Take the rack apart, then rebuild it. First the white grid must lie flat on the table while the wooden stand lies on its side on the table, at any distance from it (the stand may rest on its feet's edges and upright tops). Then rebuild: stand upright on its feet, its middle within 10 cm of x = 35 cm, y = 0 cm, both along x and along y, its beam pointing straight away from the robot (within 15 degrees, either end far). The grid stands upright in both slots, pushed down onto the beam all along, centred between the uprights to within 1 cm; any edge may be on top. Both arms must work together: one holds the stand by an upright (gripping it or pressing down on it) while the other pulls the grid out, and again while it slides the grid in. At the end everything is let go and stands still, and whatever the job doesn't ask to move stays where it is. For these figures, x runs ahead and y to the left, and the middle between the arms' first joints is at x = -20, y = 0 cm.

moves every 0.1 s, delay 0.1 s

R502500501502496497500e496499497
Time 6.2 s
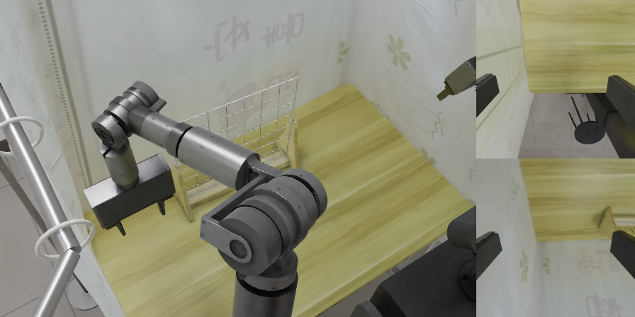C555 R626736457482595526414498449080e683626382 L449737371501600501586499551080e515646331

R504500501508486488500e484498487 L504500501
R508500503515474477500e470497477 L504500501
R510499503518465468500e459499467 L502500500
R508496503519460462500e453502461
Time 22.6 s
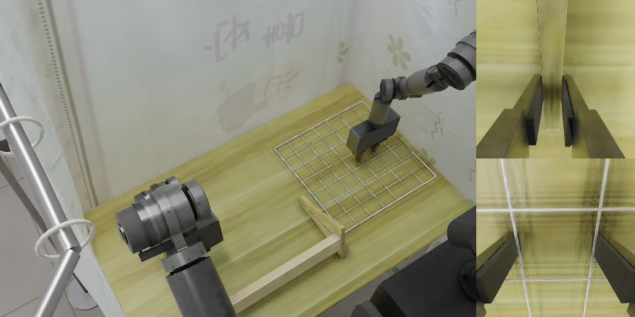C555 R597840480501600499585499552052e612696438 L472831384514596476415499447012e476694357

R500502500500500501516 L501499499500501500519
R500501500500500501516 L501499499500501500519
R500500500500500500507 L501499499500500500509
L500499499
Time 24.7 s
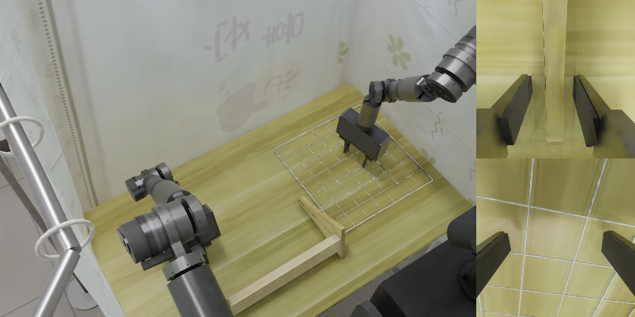C555 R587836475500600500559500420067e603696428 L473831384525587458414500448030e474711359

R497504498500510499500
R499503499500504500500e504499505
Re506497507
hold
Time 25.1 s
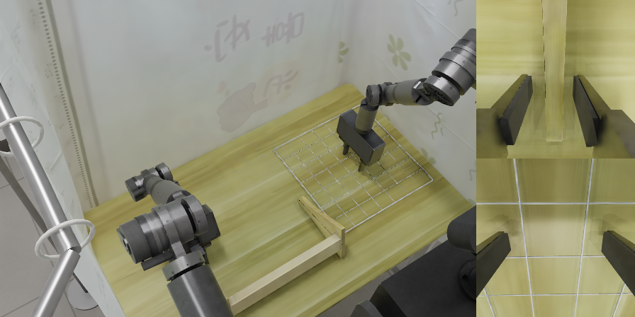C555 R586837474501600499553499415067e603697428 L473831384525587458414500448030e474711359

hold
hold
hold
R500503501 L500500500500500500470
R500506501 L500500500500500500470
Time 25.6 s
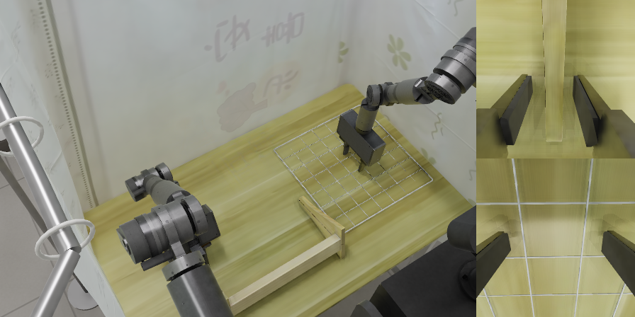C555 R586837474501600500553499415067e603698429 L473831384525587458414500448012e474711359

R500509501 L500499500500500500489
R500510500 L500497500500500500489
R501507499e508502511 L501490501501500500489
R501504499e509498512 L501483503502500501490
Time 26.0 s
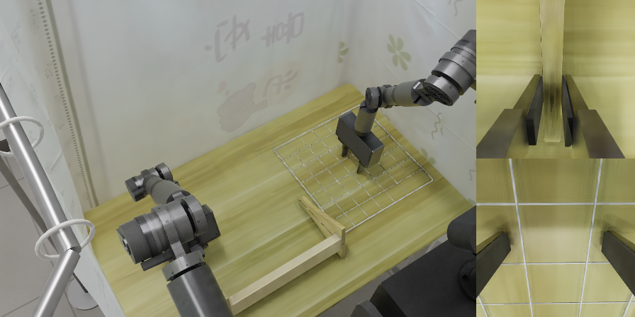C555 R586840474501600500553499415067e604699430 L473831384525587458415499448012e474710359

L503475512507500505490
L506471520513500508490
R500500500500500500460 L510462527518500511490
R500500500500500500460 L511458531521500513490
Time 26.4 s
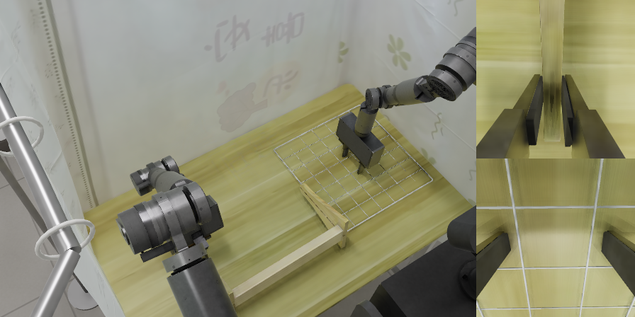C555 R586841474501600500552499415053e606699433 L475820391515595474415499447012e479690356

R500500500500500500460e506498507 L512455535523501514490e527434477
R500500500500500500460e507498508 L513455537524501515490e531442475
R499500500500500500460 L512459537525502515490
L510463534525503516490
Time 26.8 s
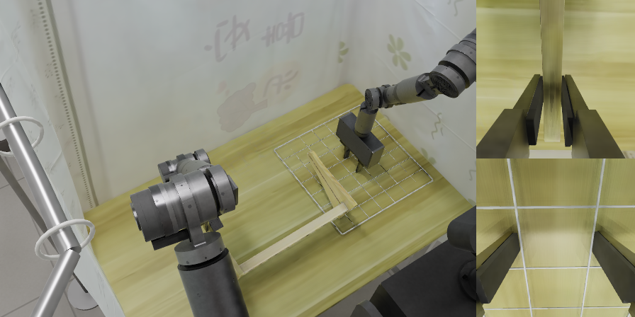C555 R586841474501600500552499415053e607698434 L479805405496600505415500447012e489669349

L508471529523504514490
Re507498508 L506476526521505513490
Re508498508 L503483520519507511490
L501488516518509510490
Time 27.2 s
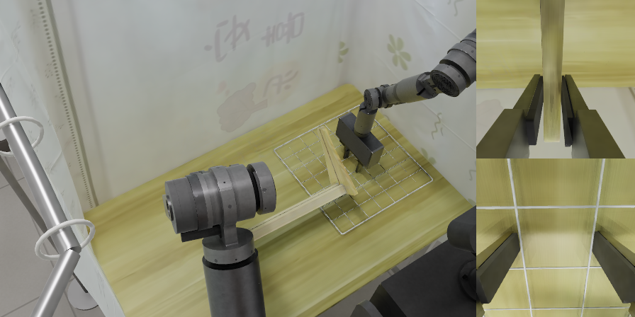C555 R586841474501600500552499415053e608698435 L481794419478589540412500453012e502659344

L501493511517510508490
L501497508516511507490
L502501506517511505490
L503504504517512505490
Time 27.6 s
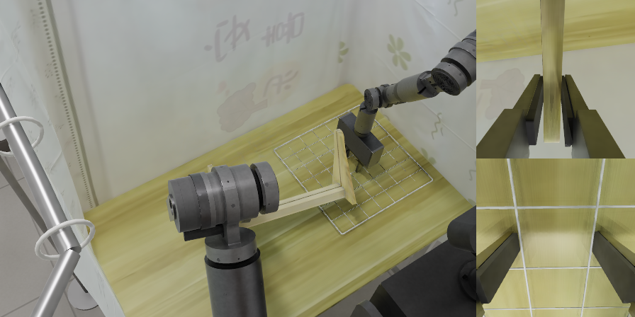C555 R586841474501600500552499415053e609698436 L483789426478569569404499471012e501662346

Re506499506 L504507501516512504490
Re506499507 L505510500516512503490
L505512499515511501490e455543516
L505514498514510500490e452545512
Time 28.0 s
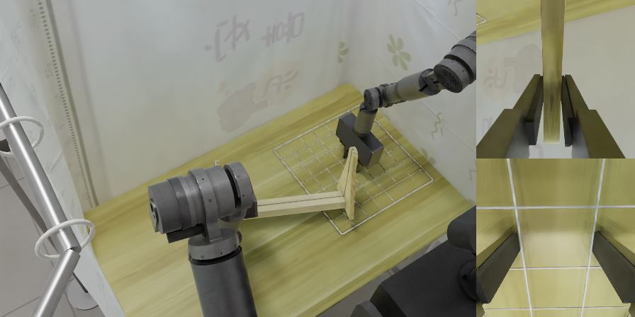C555 R586841474501600500552499415053e610698437 L486791428490547587400497491012e491674352

L502513498511507499490
L502512498508506500490
L502507499505504499490
L499505499e485510498
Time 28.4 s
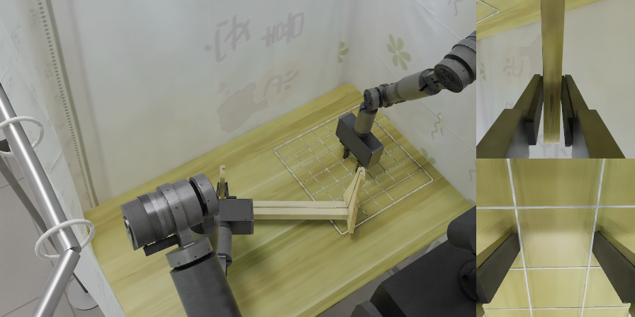C555 R586841474501600500552499415053e610697437 L487795427499536593400499500012e479687355

Re504500505 Le489504497
Re504500505
hold
hold
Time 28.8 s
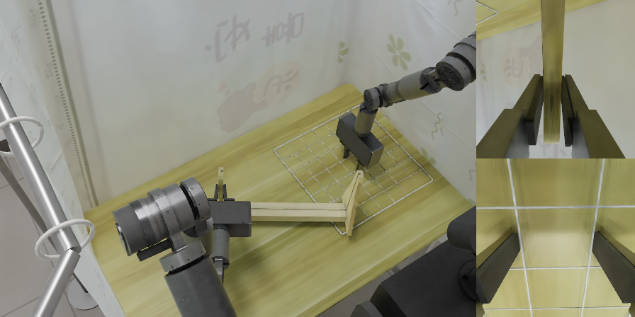C555 R586841474501600500552499415053e611697438 L486796427499536593400499499012e476689355

hold
hold
L498499502501500500490e500501501
L492498509503501500490e501505502
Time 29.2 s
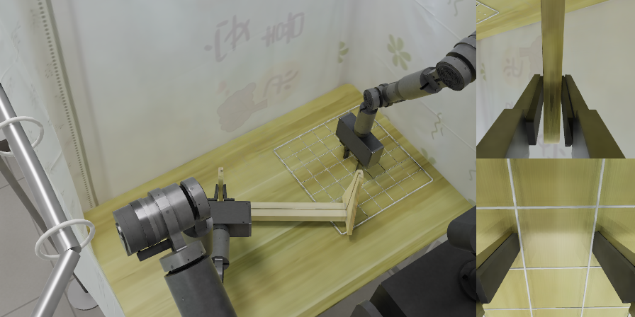C555 R586841474501600500552499415053e611697438 L486795427499535594400499499012e476690355

L484498517506501500490e501510504
L478497524508502501490e501516506
L475496528509504501490e502520508
L474494530510507502490e503523508
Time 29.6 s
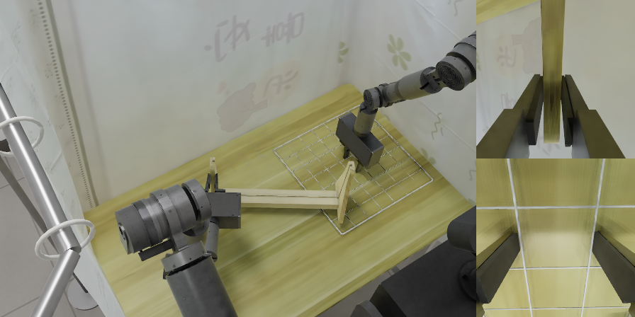C555 R586841474501600500552499415053e611697438 L478792437503524597400500503012e477695357

L477493530510510502490e503527509
L483494528509513501490e503530509
L491496525508516502490e504532508
L499499521505519503490e504533507
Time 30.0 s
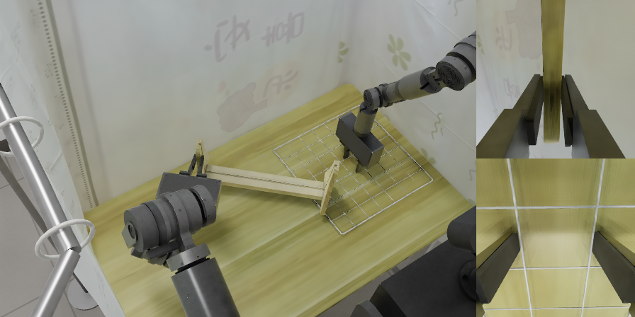C555 R586841474501600500552499415053e611697438 L471789448518512598402497518012e478705360

L508503515502521503490e505532506
L515507509499522503490e506532505
L520512504496522503490e506531504
L523515499494521503490e506529503
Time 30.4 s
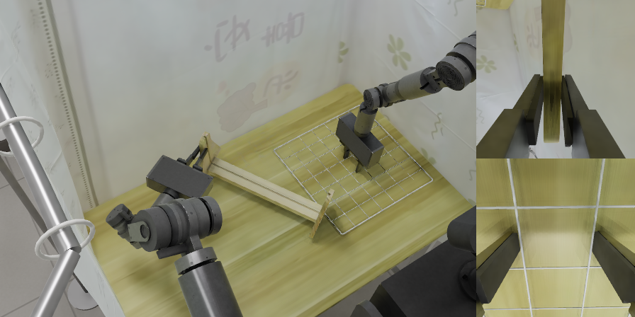C555 R586841474501600500552499415053e611697438 L475790453546511588412495547012e480717363

L524516495493520504490e505526502
L523517493492517504490e505522501
L519516493493514503490e504518500
L515512493494511503490e502514500
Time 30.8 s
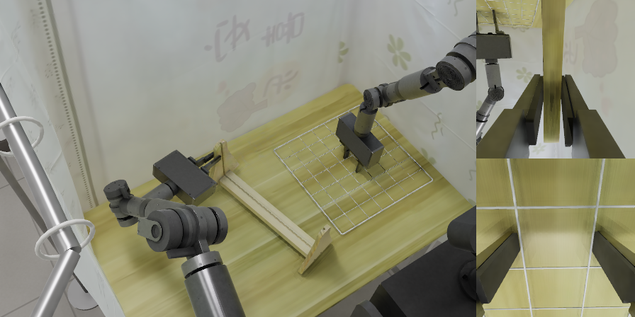C555 R586841474501600500552499415053e611697438 L485797451569523569430498571012e482728363

L509508495496506502490e502507500
L504503499e501503500
hold
hold
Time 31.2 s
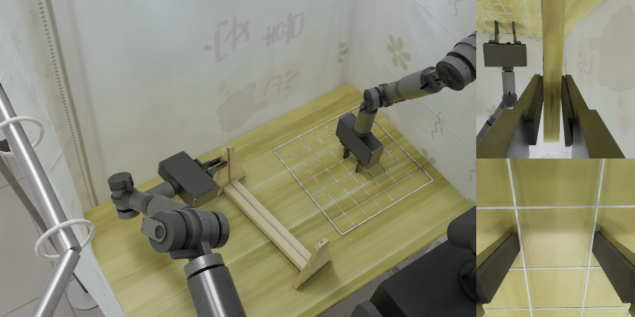C555 R586841474501600500552499415053e611697438 L487799450572527564434500575012e483731363

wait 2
R500497500 L500503500
R500493500 L500507500
R499479499 L499510500500500500507
R498465499 L499512499
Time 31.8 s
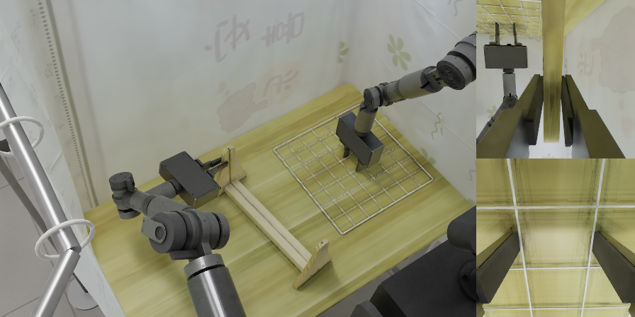C555 R586839474501600500552499415053e612695438 L488801450572527564434499575012e482732363

R496453500 L500511499
R495447500 L500509499
R494446500 L500505500e493501497
R494448500e511464486 L500503500e493498498
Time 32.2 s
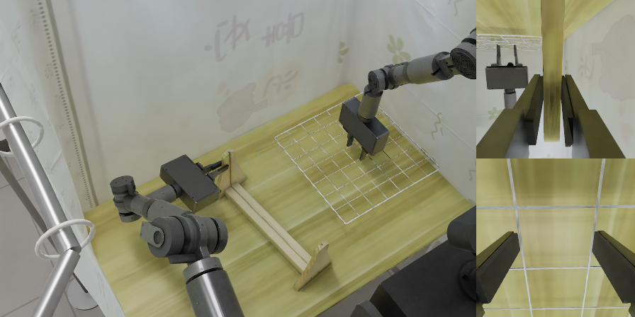C555 R585818473501600499552499415053e614681432 L488804450573526563434500575012e481735362

R495465501e511476493 L498501500501500500490
R496480502
R499492501
R499497500
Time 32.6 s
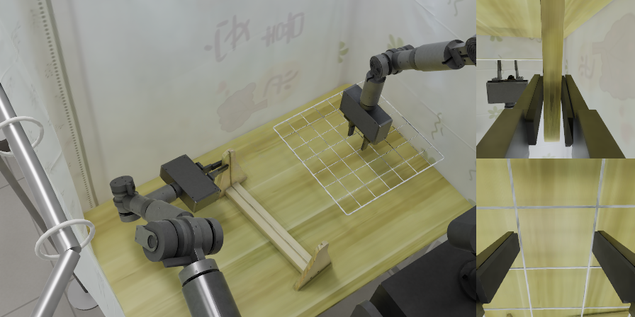C555 R584808473501600500553500415053e616673429 L488804450573525563434500575012e480735362

hold
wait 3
R499500498499501500490e500500500
R497500491497501501490e499500500
R493500482494501502490e498500498
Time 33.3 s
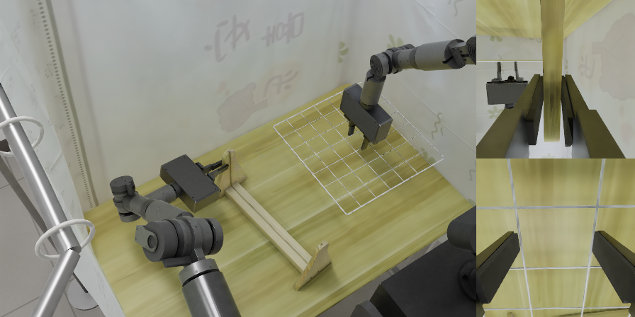C555 R583808471500600498551498414053e616673429 L488804450573525563434500575012e480735362

R488498474491501503490e497501497
R483496467488501505490e496501496
R479493460486501507490e495502495
R474489456484502508490e494502494
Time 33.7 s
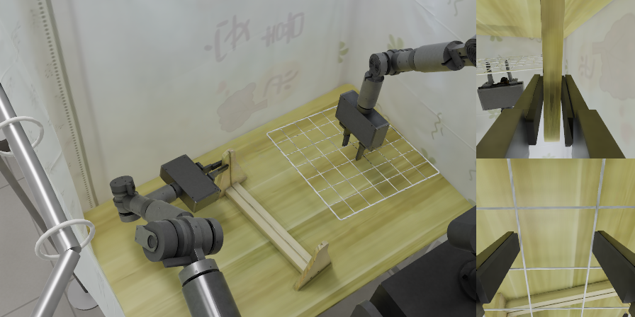C555 R576806457492598481550487414053e615673428 L488804450573525563434500575012e480735362

R469484453482502510490e493503494
R463478453482501512490e493502493
R459472454482501515490e493502493
R456466456482500517490e493502492
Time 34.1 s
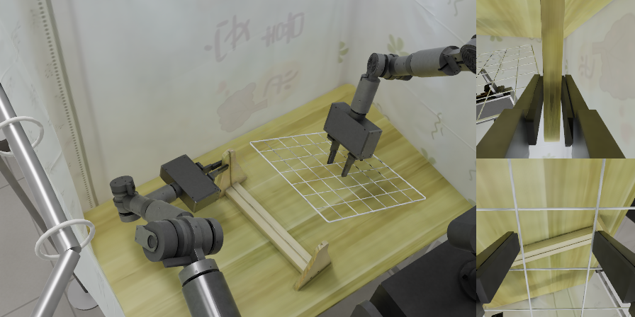C555 R560796437473586456552474419053e612674425 L488804450573525563434500575012e480735362

R456459460483501519490e492502492
R455453466484501521490e492502491
R457449471485501523490e492503492
R460446478487501524490e493503492
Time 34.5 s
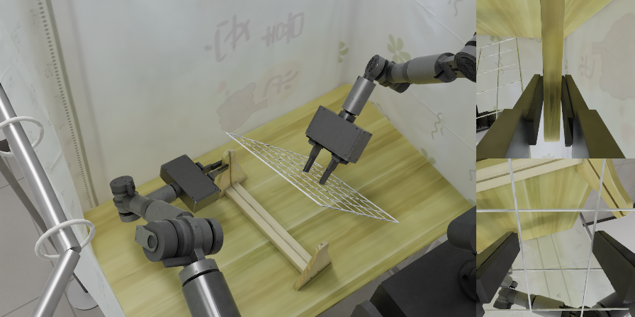C555 R540775422449559438560473425053e609675422 L488804450573525563434500575012e480735362

R465444484488502523490e493503493
R470444490490502524490e494502493
R475447494492502523490e494502493
R481451498494503521490e494502493
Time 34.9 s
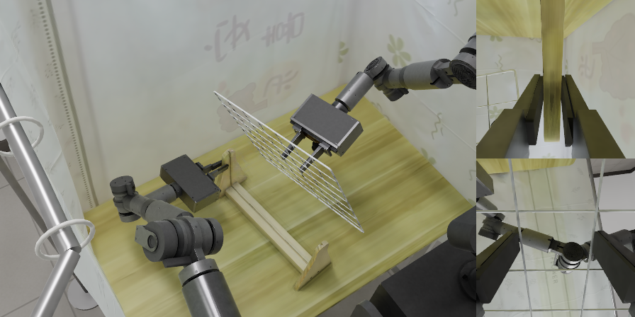C555 R528754418433531433565482426053e607676419 L488804450573525563434500575012e480735362

R486456500496503519490e495501493
R490462501497503517490e496501494
R494469502497503514490e497501496
R497478502498502510490e498501497
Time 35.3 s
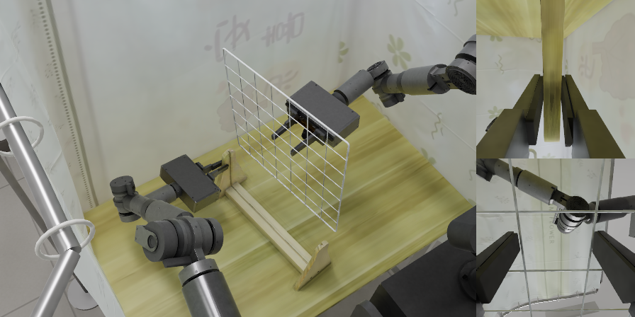C555 R522736418424506435565496424053e605676417 L488804450573525563434500575012e480735362

R498488501500501506490e499501498
R499496500e499500499
hold
hold
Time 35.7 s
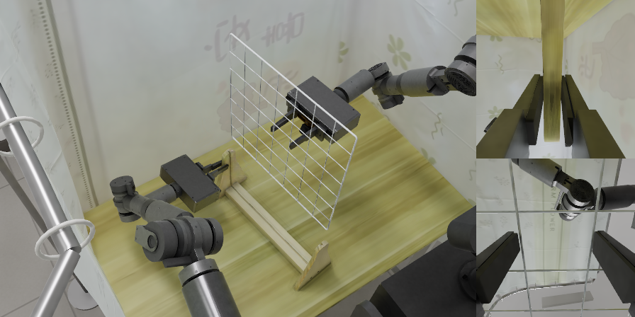C555 R521731419423500436564500423053e604677417 L488804450573525563434500575012e480735362

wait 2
R498507499
R496513498501499499490
R495521498e505507515
R495526498501500499490e507508520
R497519501
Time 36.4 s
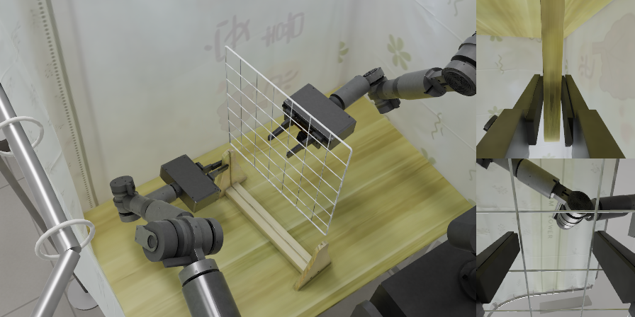C555 R519739418424503436564501424053e605679420 L488804450573525563434500575012e480735362

R499515501
R500509500e505503511
R500503500e506499509
R500497502
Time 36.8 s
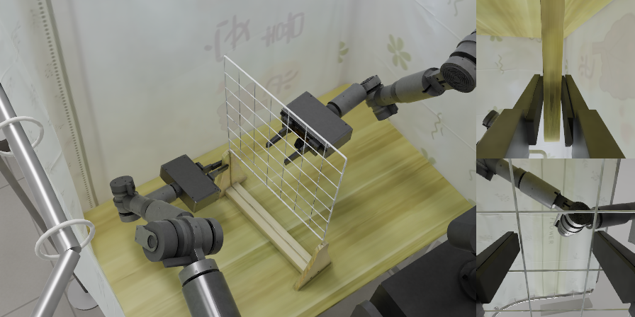C555 R519743417424503436565500424053e606682423 L488804450573525563434500575012e480735362

hold
hold
hold
hold
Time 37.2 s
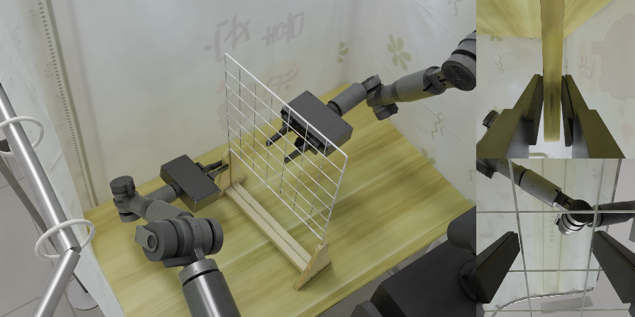C555 R519743418424503436564500424053e606682424 L488804450573525563434500575012e480735362

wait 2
R500502501501500500506
R499505501
R499508501e507503513
R500511501e510505517
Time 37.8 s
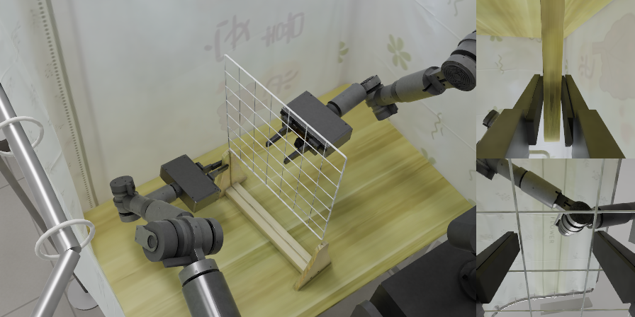C555 R519746417424504435565501424053e607682425 L488804450573525563434500575012e480735362

R500510503
R500511501
R500512500
R500511500e507507513
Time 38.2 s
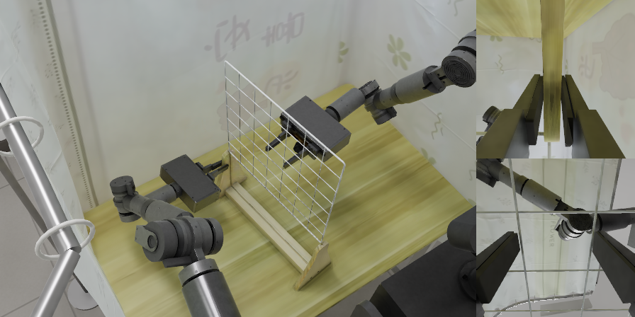C555 R519750418424503436565501424053e609685430 L488804450573525563434500575012e480735362

R500507500e510504514
R500501502
hold
hold
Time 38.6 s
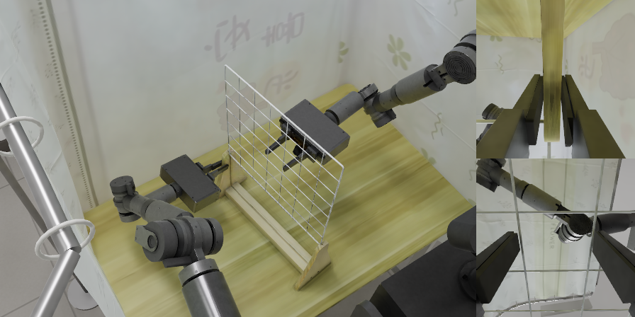C555 R519752418424503436565501424053e610687433 L488804450573525563434500575012e480735362

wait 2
R500509501
R500518501
R500532500
R501541500e500533515
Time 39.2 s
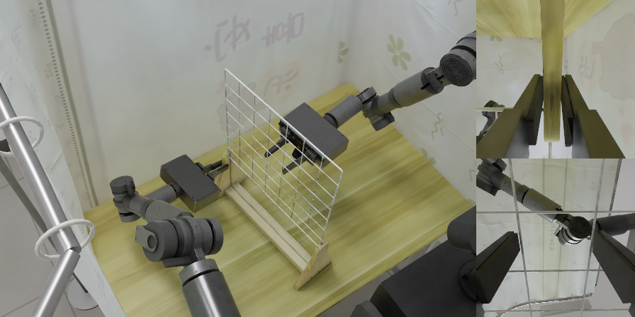C555 R519758418424503435565501424053e610693435 L488804450573525564434500575012e480735362

R501545500e502538516
R500543502
R501545501
R501546500
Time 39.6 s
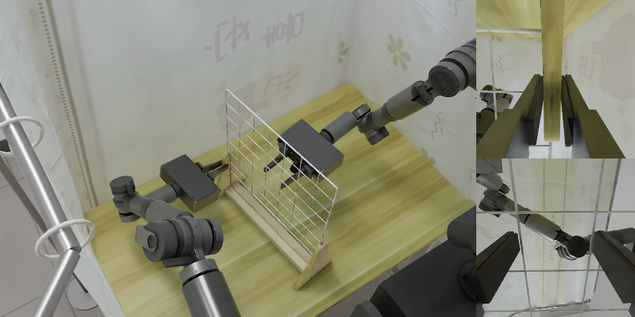C555 R519776418424503435565501424053e609707439 L488804450573525564434500575012e480735362

R501539499
R500533500
R500523500e505523506
R500515500e506516506
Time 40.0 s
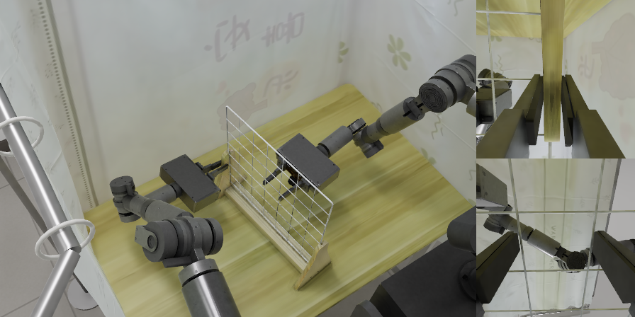C555 R519790418424504435565501424053e609719441 L488804450573525564434500575012e479735362

R500508502
R500508501
R500505500
R500502500
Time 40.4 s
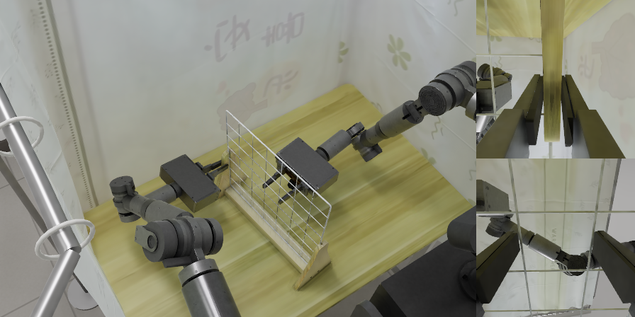C555 R519791418424502435565500424053e610723442 L488804450573525564434500575012e479735362

hold
hold
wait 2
R500501500500500500515 L500500500500500500534
R501501501500500500515 L500500499500500500534
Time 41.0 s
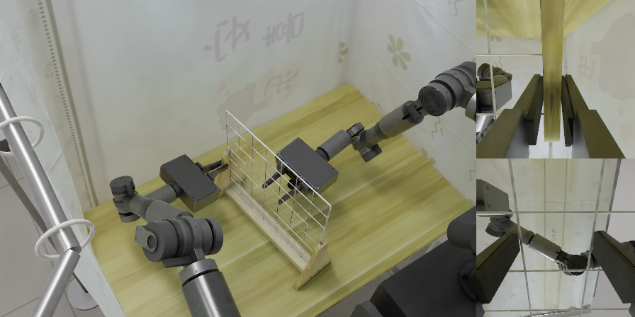C555 R519792418424502435565500424058e611723442 L488804450573526564434500575018e479735361

R508501507500500500506 L493497494500500500519
R514500512 L486494489
R519500517 L484494487
R522500519 L485494489
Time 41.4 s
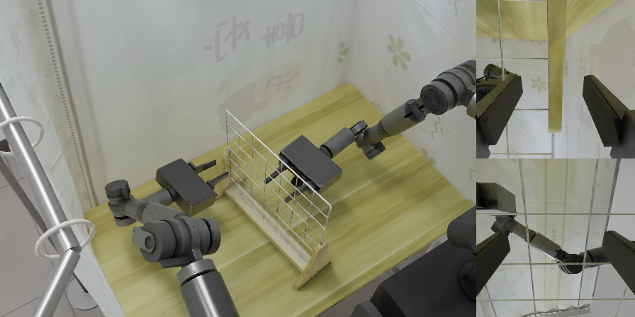C555 R523792422424502435565501424068e612723444 L485804447573526563434500575045e478734361

R516500515 L491496494
R509500509 L496498498
R504500503 Le496495499
Le496495499
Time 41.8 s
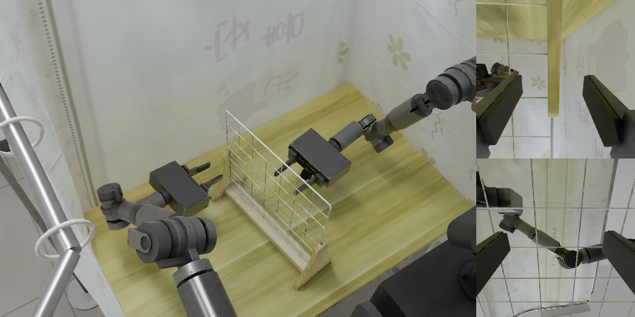C555 R528792427424503436564501424068e616723446 L482804444573527563435500576045e476732361

L500498501
hold
hold
hold
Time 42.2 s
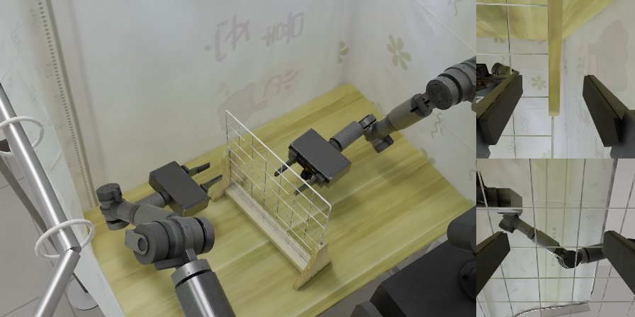C555 R528792426424503436565501424068e616723446 L481803444573526563434500575045e475732360

hold
hold
hold
hold
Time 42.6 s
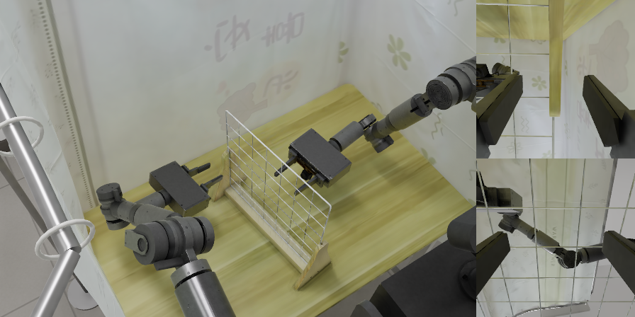C555 R528792426424503436565501424068e616723446 L481803444573526563434500575045e475732360

hold
hold
hold
hold
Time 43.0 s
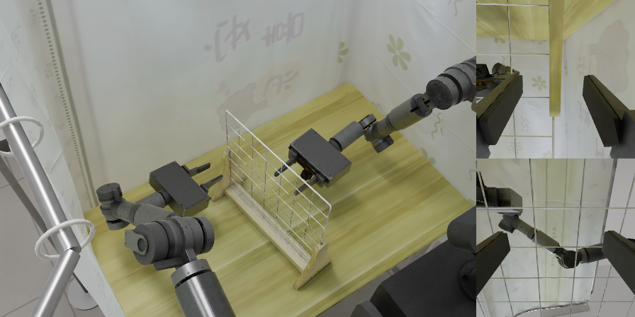C555 R528792426424503436565501424068e616723446 L481803444573527563434500575045e475732360

hold
hold
hold
hold
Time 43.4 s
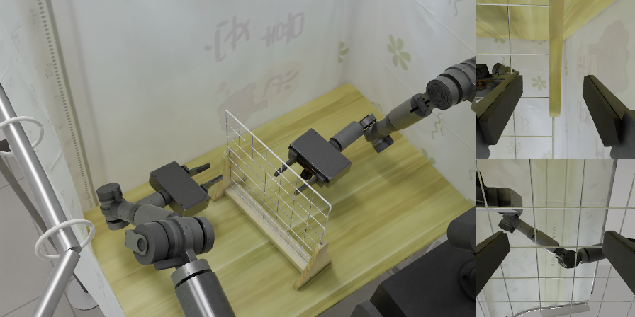C555 R528792426424503436565501424068e616723446 L481803444573527563434500575045e475732360

done
